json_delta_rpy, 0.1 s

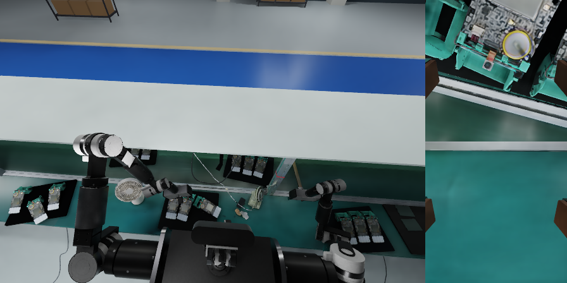R 397 -471 102, 20 2 -98, -1 -100 -2, 74. L 359 214 108, 17 -18 -97, -15 97 -21, 74. Camera -65 22 1195, 63 4 -78, 7 -100 1

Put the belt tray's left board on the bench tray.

{"left": {"position": {"x": -0.8, "y": 18.8, "z": -0.8}, "rotation": {"roll": -0.3, "pitch": 0.3, "yaw": -3.6}}}
